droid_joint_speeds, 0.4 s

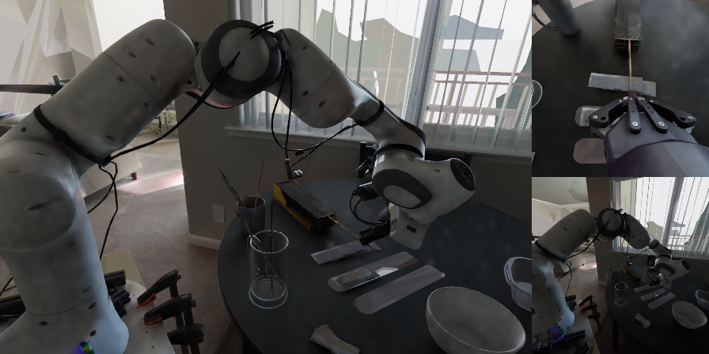R joints -1 52 -21 -85 58 112 48, 679 -67 69, 6 59 -80, 99 -11 0, 4. Camera 52 -504 562, 51 76 -39, 83 -56 1

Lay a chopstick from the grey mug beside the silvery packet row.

[0.03, -0.02, 0.02, -0.03, 0.01, 0.04, 0.02, 1.00]
